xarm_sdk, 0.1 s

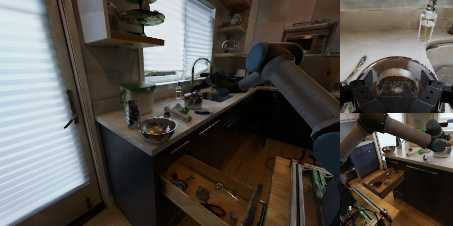R 874 -419 158, 84 -8 -53, -10 -100 0, 75. Camera 255 604 367, 62 -70 -34, -75 -66 1
arm.set_servo_cartesian([874.4, -419.0, 157.6, -179.9, -57.9, -5.7])
arm.set_gripper_position(750)

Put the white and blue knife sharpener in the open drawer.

arm.set_servo_cartesian([869.0, -418.7, 173.8, -180.0, -58.0, -5.6])
